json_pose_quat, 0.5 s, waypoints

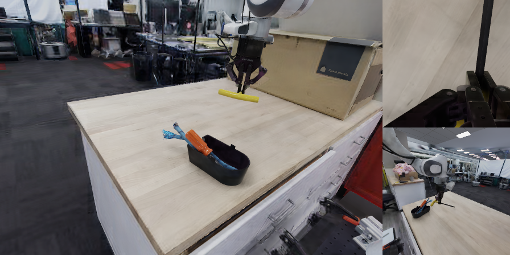R 536 11 177, 0 0 -100, -87 -50 0, 10. Camera 104 560 393, 68 -55 -48, -59 -80 8
{"arm": {"position": [0.536, 0.011, 0.177], "rotation": [0.000, 0.866, -0.501, -0.002], "gripper": 0.010}}

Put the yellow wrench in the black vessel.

{"arm": {"position": [0.474, 0.143, 0.184], "rotation": [-0.003, 0.995, -0.101, -0.001], "gripper": 0.000}}
